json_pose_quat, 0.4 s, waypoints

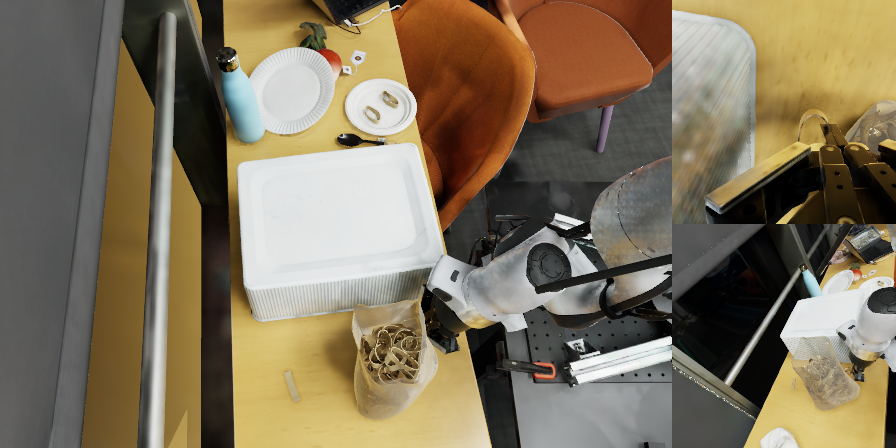R 509 77 40, 38 0 -93, -30 95 -12, 2. Camera 656 355 1009, 2 -45 -89, -100 -4 0
{"arm": {"position": [0.509, 0.077, 0.040], "rotation": [0.191, -0.163, 0.968, -0.031], "gripper": 0.002}}

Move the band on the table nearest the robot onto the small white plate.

{"arm": {"position": [0.481, 0.059, 0.201], "rotation": [0.118, -0.147, 0.982, -0.004], "gripper": 0.000}}
